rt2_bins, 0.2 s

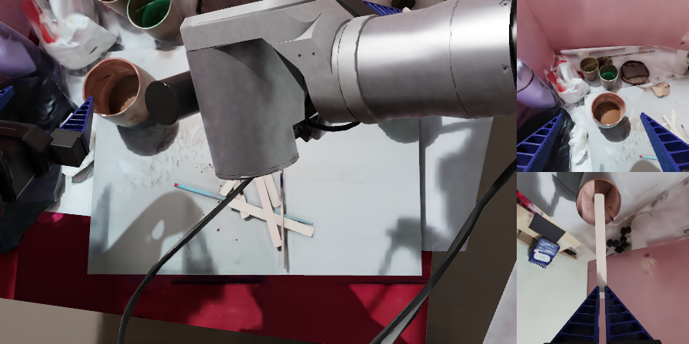R 420 -174 173, 43 -36 -83, 65 76 1, 9. L 343 219 196, 80 -12 -59, -15 -99 0, 103. Camera 136 -204 859, 17 25 -95, 4 -97 -25

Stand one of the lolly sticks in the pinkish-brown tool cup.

0 126 129 107 126 125 128 255 128 128 128 128 128 128 0
